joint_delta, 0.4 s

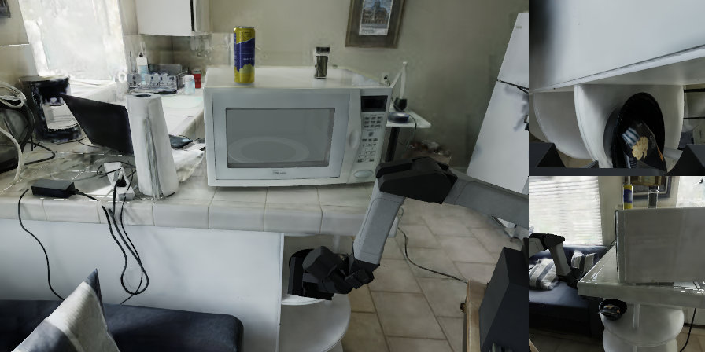R joints 18 166 84 30 39 -27, 474 25 -220, 65 -45 -61, 23 -65 73, 43. Camera 260 778 464, 43 -80 -42, -88 -48 2

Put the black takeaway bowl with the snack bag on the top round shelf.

done
